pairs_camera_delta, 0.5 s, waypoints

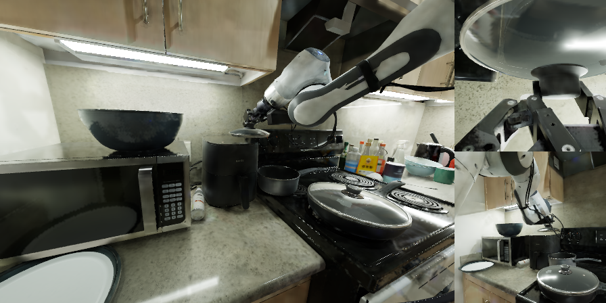R 100 -127 662, -42 39 82, -86 11 -49, 41. Camera 331, 3 -98 -21

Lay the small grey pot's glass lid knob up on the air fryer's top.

position x=-69 y=-7 z=+34 rotation rx=+0.4 ry=+0.7 rz=+1.3 grip=-40
